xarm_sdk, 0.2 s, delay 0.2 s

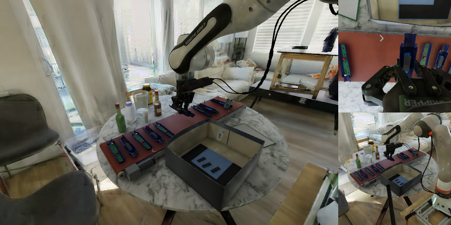R 637 40 153, 2 2 -100, -4 100 2, 37. Camera 118 510 510, 71 -53 -46, -60 -80 -3
arm.set_servo_cartesian([636.6, 39.9, 153.0, 178.8, 1.1, -177.6])
arm.set_gripper_position(360)

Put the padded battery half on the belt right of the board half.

arm.set_servo_cartesian([669.9, 69.0, 81.5, 179.9, 0.3, -179.6])
arm.set_gripper_position(0)
